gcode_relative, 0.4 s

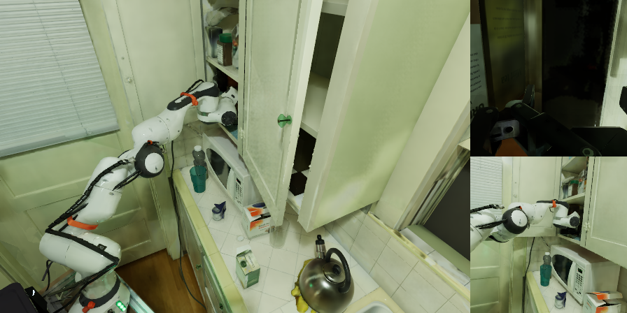R 930 224 477, 69 73 -3, -73 69 0, 88. Camera -77 -654 1006, 64 49 -59, 61 -79 1

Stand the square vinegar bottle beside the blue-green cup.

G91 G1 X0.2 Y0.3 Z-1.2
